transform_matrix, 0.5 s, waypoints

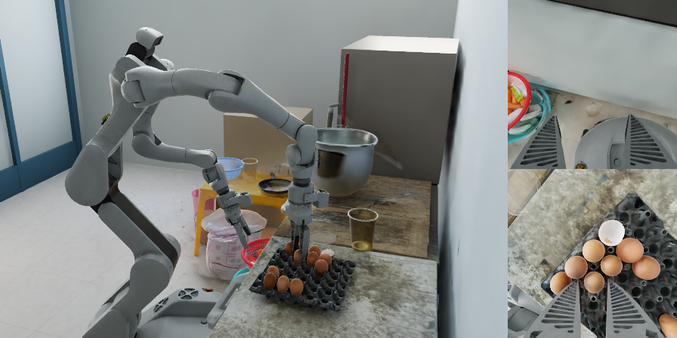R 541 -256 86, 0 0 -100, 46 -89 0, 45. L 332 204 -129, 41 -4 -91, -1 -100 4, 119. Base. Camera 488 -1720 904, -6 94 -34, 100 7 0
right matrix: 0.890 0.457 -0.003 0.541 0.457 -0.890 -0.002 -0.256 -0.004 0.001 -1.000 0.086; gripper: 0.045
left matrix: 0.912 -0.013 0.410 0.332 0.003 -0.999 -0.038 0.204 0.410 0.036 -0.911 -0.129; gripper: 0.119
base: 0.000 0.000 0.000

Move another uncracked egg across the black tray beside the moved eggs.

right matrix: 0.886 0.464 -0.002 0.542 0.464 -0.886 -0.002 -0.256 -0.003 0.001 -1.000 0.081; gripper: 0.038
left matrix: 0.912 -0.012 0.411 0.332 0.003 -0.999 -0.037 0.204 0.411 0.035 -0.911 -0.129
